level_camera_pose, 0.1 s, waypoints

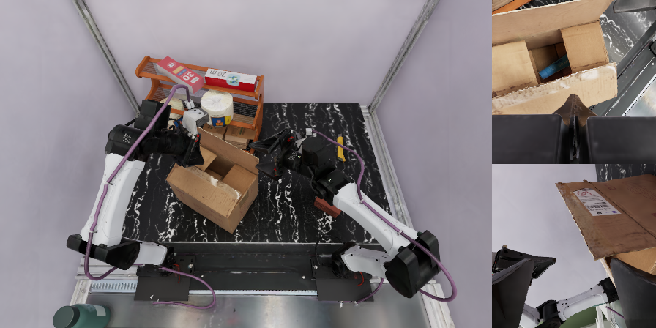R 22 676 437, -75 27 61, 20 96 -17, 89. L -145 643 404, 62 70 35, 66 -22 -72, 0. Camera 975, -2 86 51, 100 2 0
R506669359425527561520596483089 L464661351562570535566478428000

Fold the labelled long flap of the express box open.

R509668366423526558520597484089 L464661351562570535565478428000
